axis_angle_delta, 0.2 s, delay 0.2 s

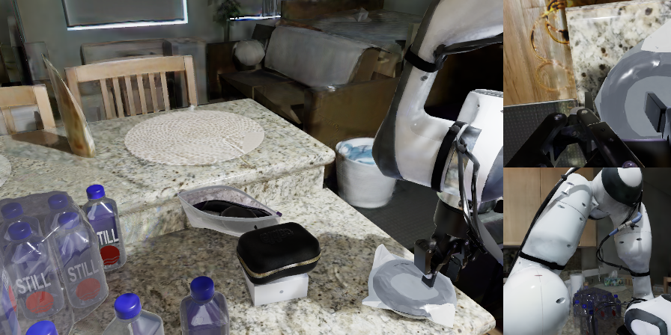R 329 -155 31, 0 2 -100, 15 99 2, 54. Camera 24 405 541, 77 -43 -47, -48 -88 0

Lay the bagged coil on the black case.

position: 0.5 -0.4 -1.1; rotation: -0.91 -0.22 0.35 1.2; gripper: 0.3
